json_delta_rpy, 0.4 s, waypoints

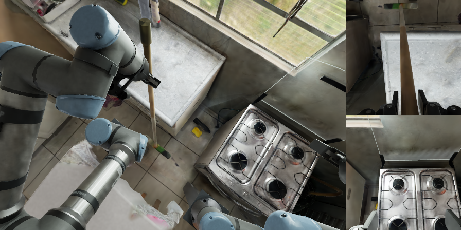R 379 -355 1340, 49 0 -87, 1 -100 1, 87. L 259 209 1289, 25 -3 -97, 0 100 -3, 30. Camera 91 -25 1821, 22 17 -96, 61 -79 0

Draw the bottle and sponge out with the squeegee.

{"left": {"position": {"x": 7.5, "y": -108.9, "z": -19.9}, "rotation": {"roll": -0.1, "pitch": 0.2, "yaw": -0.1}, "grip": 0.01}}
